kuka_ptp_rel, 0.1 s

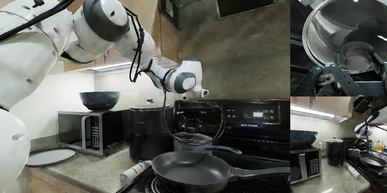R joints 9 35 -23 -85 31 132 -45, 775 -93 144, 32 11 -94, -34 94 -1, 57. Camera -26 -313 318, 85 52 0, 52 -85 -3

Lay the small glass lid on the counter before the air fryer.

PTP_REL {A1 -0.05, A2 0.02, A3 0.02, A4 0.03, A5 0.01, A6 0.00, A7 -0.04}
GRIP(58.0)
